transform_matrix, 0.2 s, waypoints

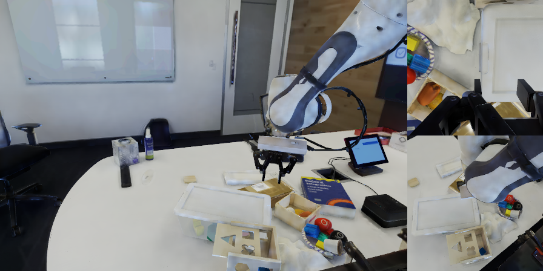R 482 167 249, 1 -1 -100, 52 85 0, 48. Camera -141 615 676, 89 -29 -36, -30 -95 3
matrix: -0.852 0.523 0.006 0.482 0.523 0.852 -0.007 0.167 -0.009 -0.003 -1.000 0.249; gripper: 0.048

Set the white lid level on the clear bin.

matrix: -0.852 0.523 0.007 0.480 0.523 0.852 -0.008 0.166 -0.010 -0.003 -1.000 0.252
